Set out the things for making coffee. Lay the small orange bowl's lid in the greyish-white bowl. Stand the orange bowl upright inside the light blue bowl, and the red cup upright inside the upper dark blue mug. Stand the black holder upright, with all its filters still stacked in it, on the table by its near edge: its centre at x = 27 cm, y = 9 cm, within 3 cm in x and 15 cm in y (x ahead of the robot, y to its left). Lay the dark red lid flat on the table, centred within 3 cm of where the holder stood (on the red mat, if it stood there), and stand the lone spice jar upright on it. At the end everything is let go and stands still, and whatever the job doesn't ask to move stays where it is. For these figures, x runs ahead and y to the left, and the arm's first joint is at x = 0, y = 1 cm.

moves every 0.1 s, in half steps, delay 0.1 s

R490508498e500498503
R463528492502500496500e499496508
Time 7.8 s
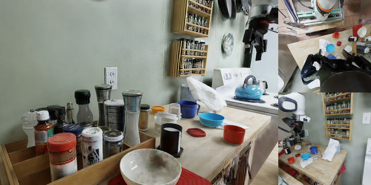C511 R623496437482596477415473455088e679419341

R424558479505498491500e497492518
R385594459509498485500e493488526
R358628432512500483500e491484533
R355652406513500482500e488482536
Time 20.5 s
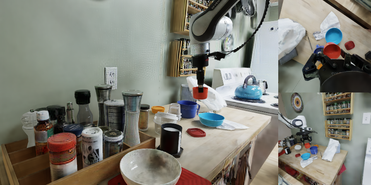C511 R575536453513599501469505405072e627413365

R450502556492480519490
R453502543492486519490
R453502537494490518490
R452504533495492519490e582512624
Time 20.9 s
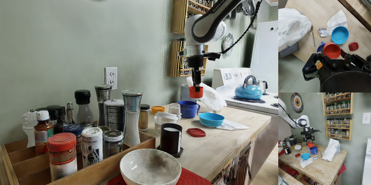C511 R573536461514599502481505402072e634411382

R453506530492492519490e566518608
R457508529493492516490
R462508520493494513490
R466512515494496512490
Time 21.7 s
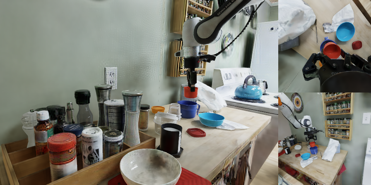C511 R569538468509600502487503401072e644414400

R477520513495498509490
R478516510495498509490
R478512507496500508490
R479508506496500508490
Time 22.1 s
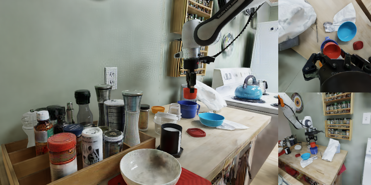C511 R569540469509600501488502401072e645415403

R481506505498500507490
R483506504498500507490
R483506504498500507490
R485506504498500507490
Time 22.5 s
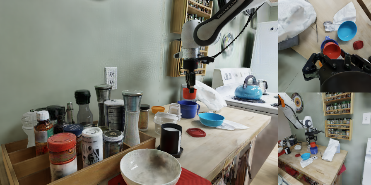C511 R568540469508600501488502401072e645416405

R488506504497500505490
R493504503
R494502502
hold
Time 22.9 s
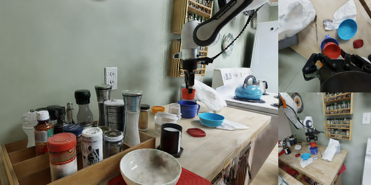C511 R566541469506600499488500401072e646417407

hold
hold
hold
hold
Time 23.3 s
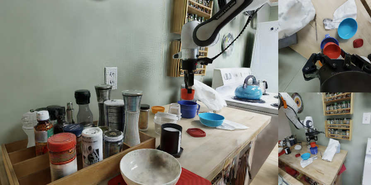C511 R566541469505600499488499401072e646417408

R504498502
R504498502
R504498502
R504498502
R503498500
R503498500
R503498500
R503498500
R504500499
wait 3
R503502498
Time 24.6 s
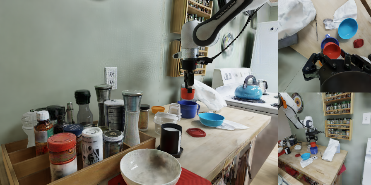C511 R566540470505600499488500401072e646417407

R503502498
R503520498
R505538496
R500556497
R493564495
R487562493
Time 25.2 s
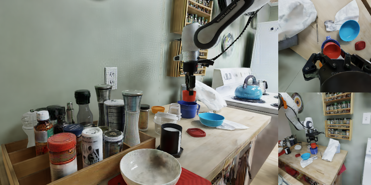C511 R568544470508600501490502401072e646417408

R484558493497504505490
R482550494497504505490
R481542495497504505490
R482538494497504505490
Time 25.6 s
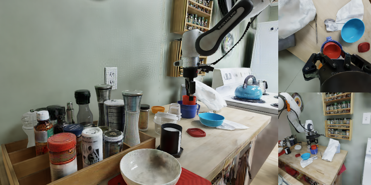C511 R569551470507600501490502401072e646420413

R482532494498504504490
R483530495498504504490
R483530495498504504490
R485532494498504504490
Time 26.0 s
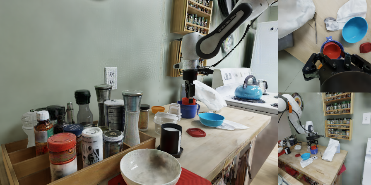C511 R568554470507600501490502400072e646421415

R485528494497504502490
R484522493495504504490
R484518493495504504490
R483514495498504504490
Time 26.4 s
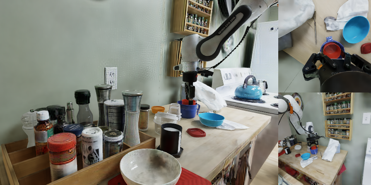C511 R568556470507600501490501400072e646422417

R485512497498504504490
R485512497498504504490
R486512496
R490510498
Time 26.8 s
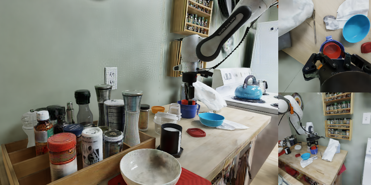C511 R567557469506600500489501401072e646423417

R493504501
R496502501
hold
hold
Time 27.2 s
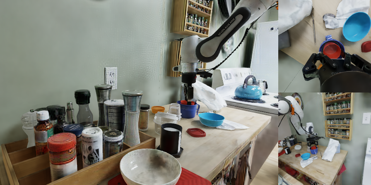C511 R566557469505600500488500401072e646424419

hold
hold
R500502500500500500514
R500502500500500500509
R500502500500500500509
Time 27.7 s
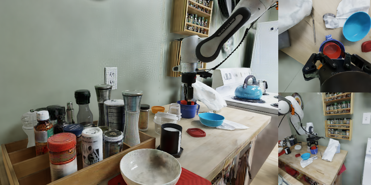C511 R566558469505600500488500401075e646424419

hold
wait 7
R503478500
R503456500
R504432499499500498507
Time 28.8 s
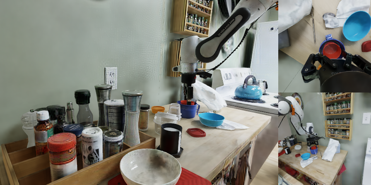C511 R566558469505600500488500401081e646424419

R506412498499500498507
R512410496499498496505
R515416493501496494500
R517440489499496493500
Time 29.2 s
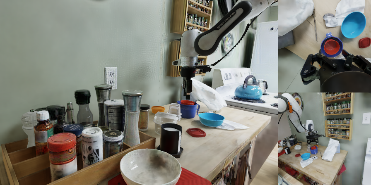C511 R564549471503600500486500401088e647421415

R517460486498496494500
R514476486496496495500
R514484486496496495500
R514486486495496497500
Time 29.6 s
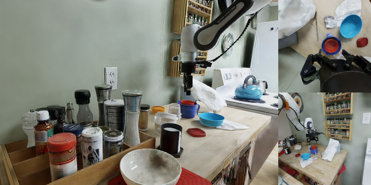C511 R565544471504600501486502401088e646418410

R513486487495496497500
R512486490
R508490494
R505494496
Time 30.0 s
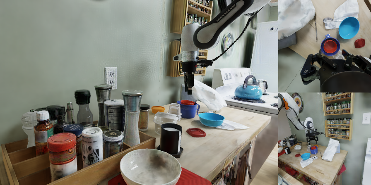C511 R566543470505600499488499401088e647418409

R502498496
hold
hold
hold
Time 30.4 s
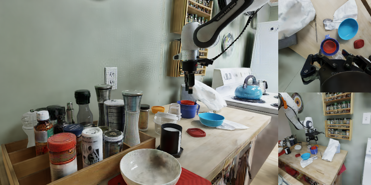C511 R566542469506600499488500401088e646417408

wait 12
R493502503500502503500e498502504
R481502508501508504500e495506509
R464502513498518507500e488512520
R444504519496532508500e475520533
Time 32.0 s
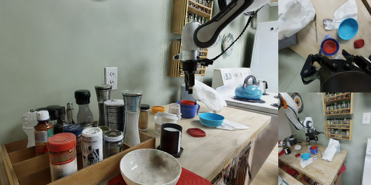C511 R566542469505600499487500401088e646417408

R423510526495544509500e464528544
R410518531492552509500e449538551
R401530533491558507500e434546555
R398540536491562505500e421552555
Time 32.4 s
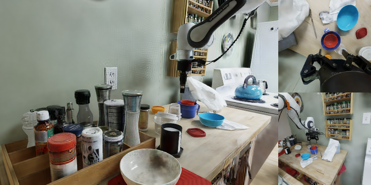C511 R557543473500600496468497405088e641420412

R396548537493564501500e411556548
R398554536498564497500e400560539
R402556535501562494500e394560528
R407552534504558492500e394558515
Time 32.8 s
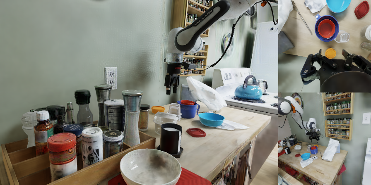C511 R543548477497600494442493419088e630426417

R415546532507552492500e398554504
R426538529507544492500e409550496
R441530522508536494500e425542493
R460524517505526493500e445532495
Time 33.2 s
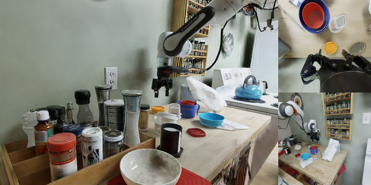C511 R531552481498600497424496435088e617432417

R479518512503518495500e465522498
R492516509502512493500
R499514506501508494500
R501514502501506494500
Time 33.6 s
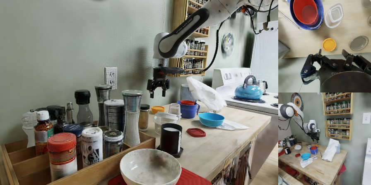C511 R527553483498600499420498440088e613434416

R502514499501506494500
R502516496501506494500
R500514497501504494500
R500510497
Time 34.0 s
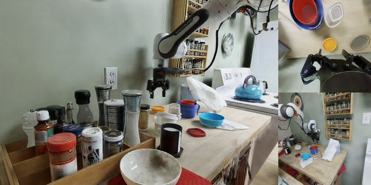C511 R527554483498600500419499441088e612435416

R503504500
R504500502
R505496503
R505496503
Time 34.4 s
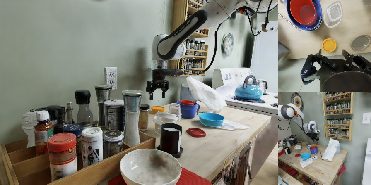C511 R527555483500600499418499442088e611436416

R504498502
hold
hold
hold
hold
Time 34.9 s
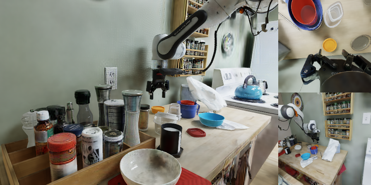C511 R527555483500600500418500442088e611436416

hold
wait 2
R505516496
R506534495
R508550494
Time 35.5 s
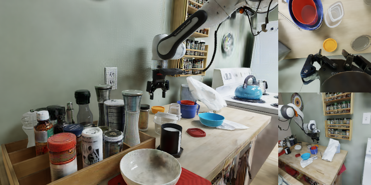C511 R527556483501600500419500442088e610436417

R506558495
R502548499
R497544502
R497536505
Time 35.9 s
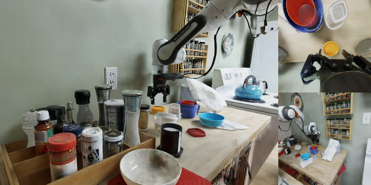C511 R529562481502600498419501442088e609438418

R497532505
R497522505
R495520504
R494520505
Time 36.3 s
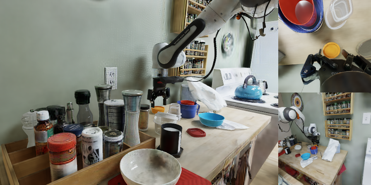C511 R529566481502600498419501442088e609440419

R494522505
R494520505
R495520507
R495520507
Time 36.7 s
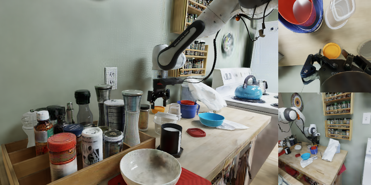C511 R529568481502600498419501442088e608441420

R495516507
R494512505
R494508505
R494506505
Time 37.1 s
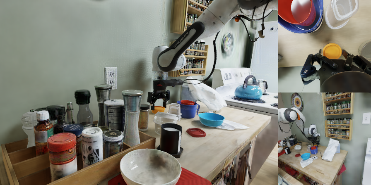C511 R529570481502600498419501442088e608442420

R495506504
R498504501
hold
hold
